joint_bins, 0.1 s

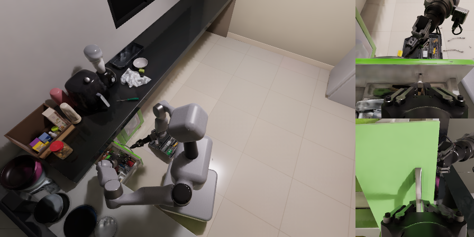R joints -171 -62 50 71 14 -3 81, 529 -124 -200, 73 68 -1, 0 0 100, 12. L joints 152 75 -77 -60 -66 -9 48, 516 -45 -197, -17 -59 -79, -96 29 0, 10. Camera -15 353 1253, 13 -51 -85, -97 -24 0

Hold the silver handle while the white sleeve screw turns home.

128 128 128 128 128 128 128 0 128 128 128 126 128 129 127 0
